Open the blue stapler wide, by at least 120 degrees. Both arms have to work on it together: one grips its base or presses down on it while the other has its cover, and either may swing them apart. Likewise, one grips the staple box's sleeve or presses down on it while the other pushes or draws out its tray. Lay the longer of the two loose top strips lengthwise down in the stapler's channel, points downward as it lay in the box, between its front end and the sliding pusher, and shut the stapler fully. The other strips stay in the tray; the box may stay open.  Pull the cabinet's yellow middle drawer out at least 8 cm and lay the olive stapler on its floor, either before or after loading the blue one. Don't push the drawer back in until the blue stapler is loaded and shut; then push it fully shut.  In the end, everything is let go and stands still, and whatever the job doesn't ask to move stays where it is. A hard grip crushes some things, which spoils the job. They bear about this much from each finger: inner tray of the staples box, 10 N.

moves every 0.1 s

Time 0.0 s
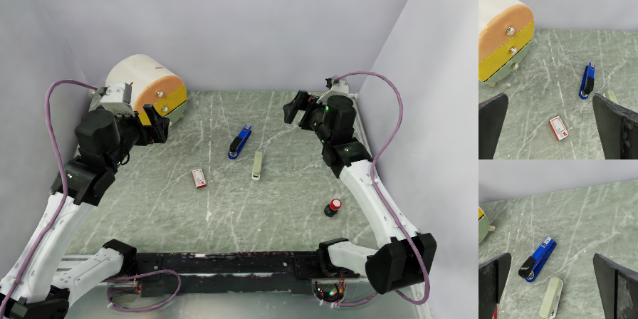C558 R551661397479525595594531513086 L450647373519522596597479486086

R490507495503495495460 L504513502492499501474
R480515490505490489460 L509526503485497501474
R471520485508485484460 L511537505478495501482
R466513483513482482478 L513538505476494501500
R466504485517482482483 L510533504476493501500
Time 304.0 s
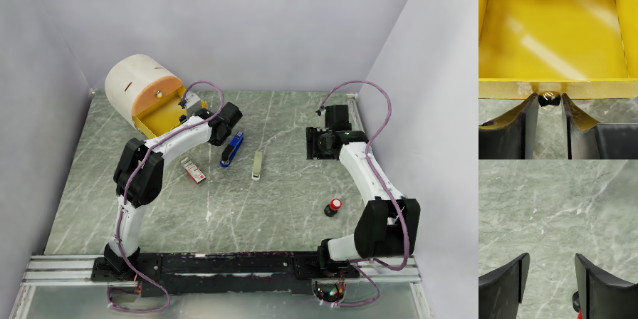C558 R573704384498583555600499506048 L461701406432539562567501574023

L499502499
L499502499
L499502499
L499502499
L499502499
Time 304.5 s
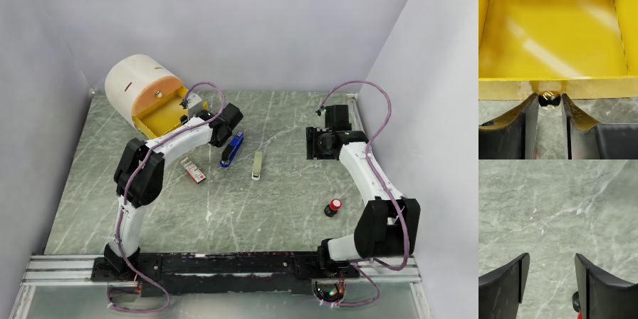C558 R573704384498583555600499506048 L461701406431537562568503573023

L499502499
L499501498499499498515
L499501498499499498515
L508501490499499498512
L516499485
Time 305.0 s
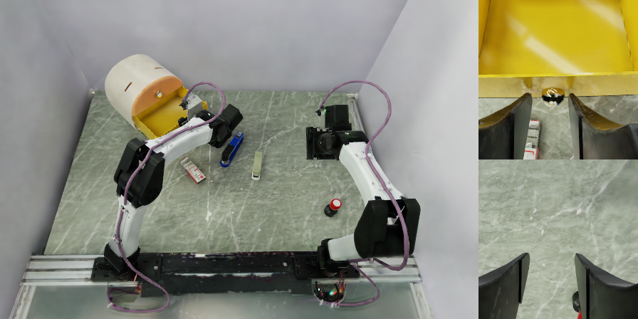C558 R573704384498583555600499506048 L461702404431539561568505573037

L526498479501501498500
L534495477502502497500
L538493479499507495500
L541493482495511493500
L530493490496509493500
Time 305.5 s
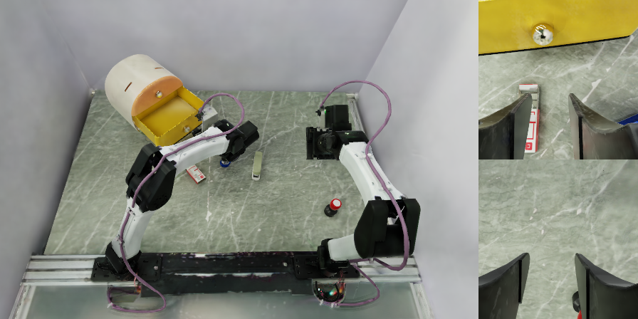C558 R573704384498583555600499506048 L473704396436542564573509567037

L532492491494513493513
L536490492493516491513
L544489489491520490510
L550487486490523489500
L552487485489524489500
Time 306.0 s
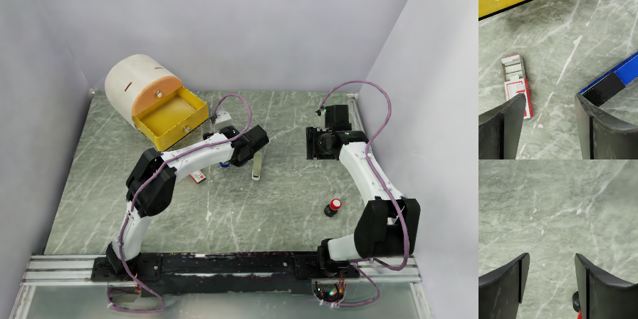C558 R573704384498583555600499506048 L486708390451554568585515550050

L552489485488524489500
L551490486488524489500
L553488487488524488500
L557484488489524487500
L560482488489524486500
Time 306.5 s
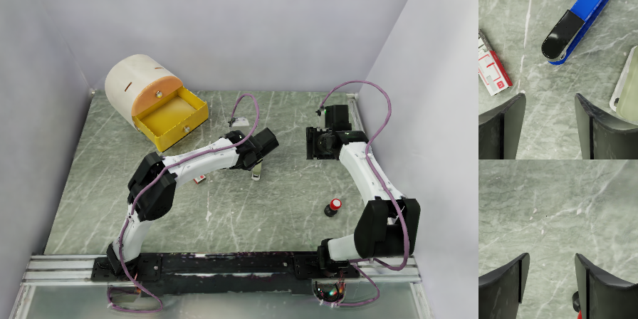C558 R573704384498583555600499506048 L503710382476572565597516518050

L560485488489524486500
L556492489489523489500
L545497492491518491500
L535503498494513492500
L526505502497509493500
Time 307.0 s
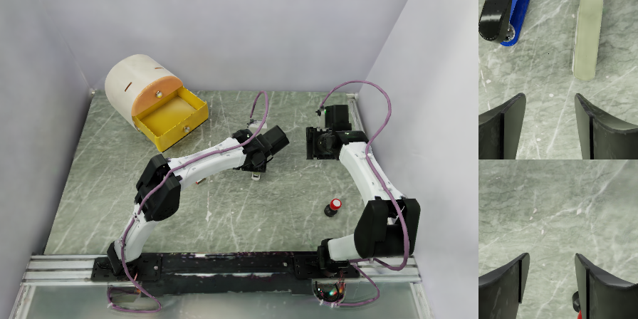C558 R573704384498583555600499506048 L516712377495582557599510495050

L523505506499506493500
L521505509501505493500
L519505509501503493500
L517504509501503493500
L515505509501502494500
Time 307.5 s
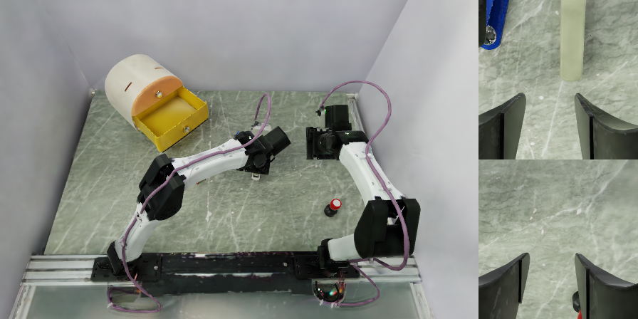C558 R573704384498583555600499506048 L520715377500584555599507489050

L513506509501502495500
L512507509501501495500
L511505509501501495500
L510502509502500495500
L510499509502500495500
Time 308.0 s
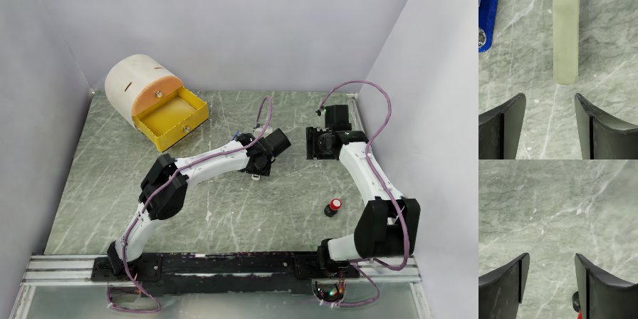C558 R573704384498583555600499506048 L521718377502584554599506487050

L509498508502500495500
L509498508502499496500
L508498508502499496500
L507497507502499496500
L506495506502499496500
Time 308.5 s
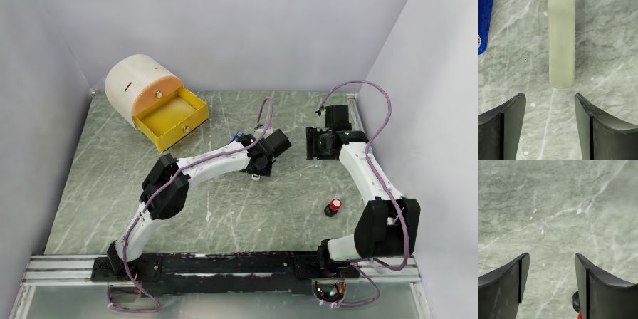C558 R573704384498583555600499506048 L523719378503584555599505487050

L505493505501500497500
L503494503
L502494503
L501495503
L501496503
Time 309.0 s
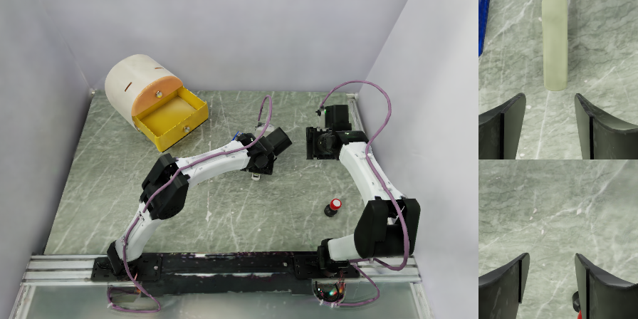C558 R573704384498583555600499506048 L524717379505583555599502487050

L499499501
hold
L498501498
L498502498
L498501499
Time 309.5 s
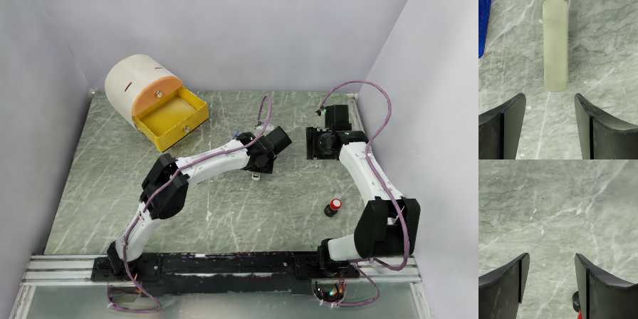C558 R573704384498583555600499506048 L524717379505583555599502487050

L499501499
hold
hold
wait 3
L501508508501499499500
L502517516
